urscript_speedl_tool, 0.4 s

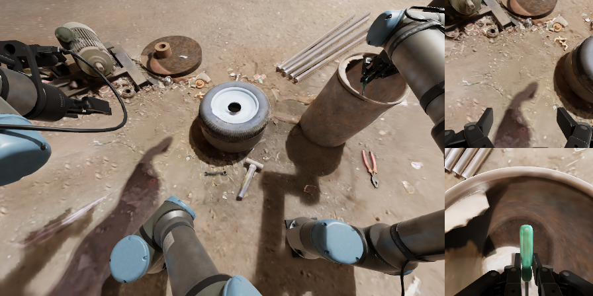R 599 488 555, 7 98 16, 94 -1 -34, 18. L -359 356 282, -4 88 48, 100 -1 10, 88. Camera 772, -1 90 44, 100 1 0

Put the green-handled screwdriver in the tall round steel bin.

speedl(in_tool([0.000, 0.000, -0.005, -0.01, 0.01, 0.00]), a=5) # right
rq_move(254) # right
speedl(in_tool([0.000, 0.000, 0.000, 0.00, 0.00, 0.00]), a=5) # left
rq_move(0) # left
